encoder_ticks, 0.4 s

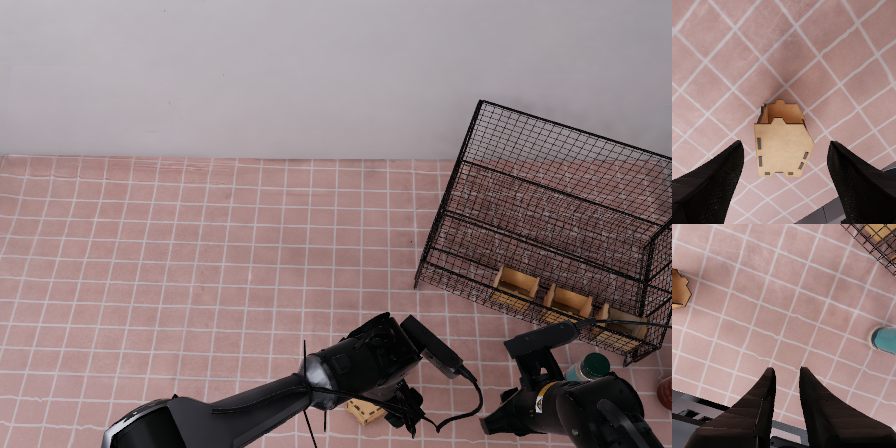R joints 16 59 -36 0 57 -1, 179 -235 128, 19 7 -98, 32 -95 0, 19. L joints -60 115 -89 -1 66 -15, 207 -53 79, 0 0 -100, -70 -72 0, 67. Camera 18 8 939, 47 0 -88, 0 -100 1
2233,2721,1644,2049,2695,2033,19,1370,3362,1031,2031,2795,1878,67

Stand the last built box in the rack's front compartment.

2233,2721,1644,2049,2695,2033,20,1371,3377,1044,2033,2771,1873,67
